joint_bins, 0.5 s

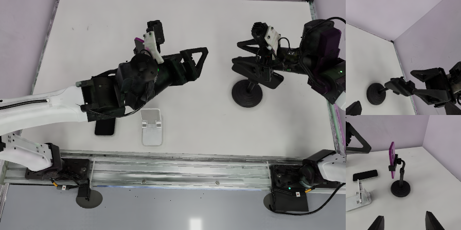R joints 28 66 55 -13 -37 -19, 265 -142 310, 35 87 -34, 93 -35 5, 45. L joints -71 84 71 -1 -28 -56, 227 -9 353, 72 -66 -21, -33 -60 73, 95. Camera -143 17 886, 37 2 -93, 3 -100 -1

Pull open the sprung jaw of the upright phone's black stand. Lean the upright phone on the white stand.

165 152 115 201 155 151 122 135 127 130 116 125 159 255
